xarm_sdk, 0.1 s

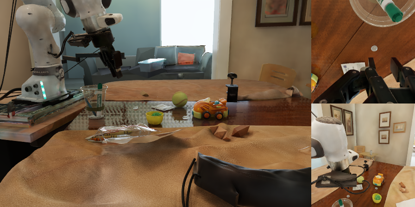R 363 -99 149, 23 27 -94, -77 64 0, 31. Camera 724 -949 273, -24 94 -25, 97 24 -1
arm.set_servo_cartesian([362.7, -99.4, 149.0, -179.8, 20.4, -129.6])
arm.set_gripper_position(298)

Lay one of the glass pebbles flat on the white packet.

arm.set_servo_cartesian([383.7, -70.8, 109.8, -180.2, 10.3, -131.7])
arm.set_gripper_position(295)
